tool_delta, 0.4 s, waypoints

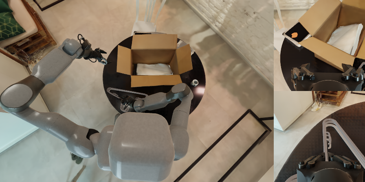R -174 1242 315, -64 68 37, 50 0 87, 9. L -206 848 518, 53 79 31, 51 -1 -86, 89. Camera 1251, 0 95 30, 100 0 0

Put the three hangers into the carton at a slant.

R545480357513497496491 L500500500500500500501
